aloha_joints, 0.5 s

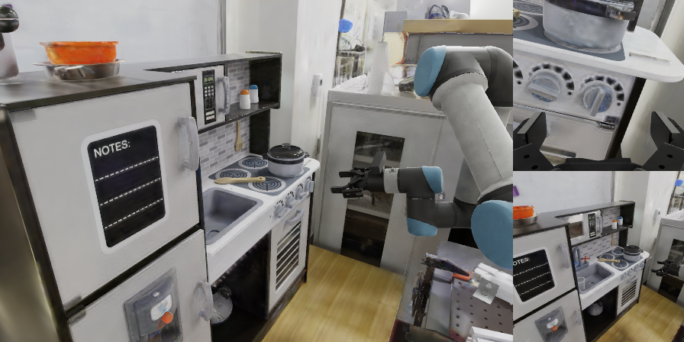R joints -235 -33 124 -245 -36 -35, 570 -237 -17, 96 3 -26, 9 -97 22, 85. Camera 232 745 440, 51 -77 -39, -83 -56 0
[-4.107, -0.572, 2.172, -4.277, -0.622, -0.616, 1.00]

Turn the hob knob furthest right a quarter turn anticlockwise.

[-4.107, -0.580, 2.174, -4.271, -0.623, -0.619, 1.00]
